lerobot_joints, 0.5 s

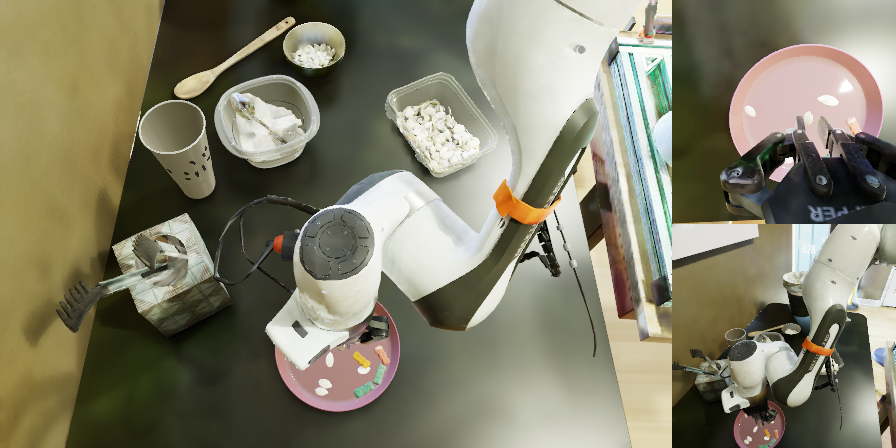R joints 16 50 16 -100 -21 147 -47, 551 338 36, -1 0 -100, -100 -3 1, 23. Camera 537 537 817, 4 -45 -89, -100 -8 0
{"j1.pos": 16.3, "j2.pos": 49.9, "j3.pos": 15.5, "j4.pos": -99.8, "j5.pos": -21.5, "j6.pos": 146.7, "j7.pos": -47.4, "grip.pos": 26}

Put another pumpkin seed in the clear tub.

{"j1.pos": 17.2, "j2.pos": 51.3, "j3.pos": 14.2, "j4.pos": -100.6, "j5.pos": -21.8, "j6.pos": 150.5, "j7.pos": -45.6, "grip.pos": 25}
